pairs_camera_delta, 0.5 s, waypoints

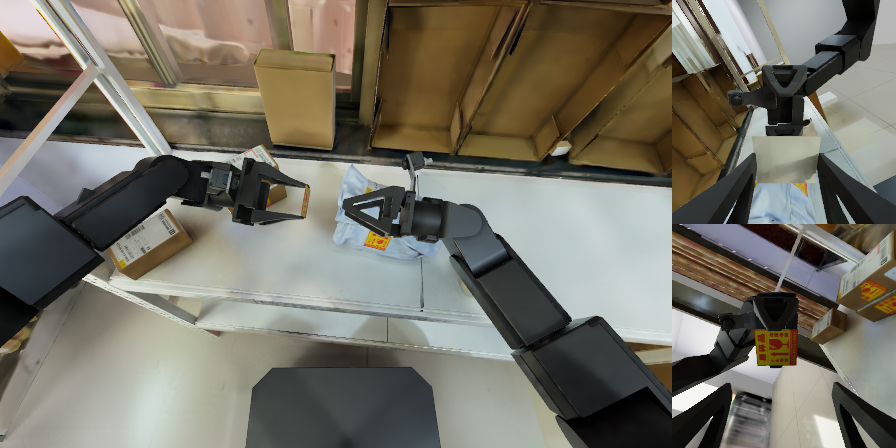R 25 -24 480, -99 -15 8, 7 9 99, 77. L -59 -37 478, 98 16 -7, -16 98 -7, 47. Base. Camera 651, 0 -50 -87

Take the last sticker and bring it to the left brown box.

R: position x=-1 y=+0 z=+0 rotation rx=+0.2 ry=-0.1 rz=+0.0 grip=-1 | L: position x=+16 y=+4 z=+2 grip=-3 | base forward=+0 left=+0 turn_left=+0.0
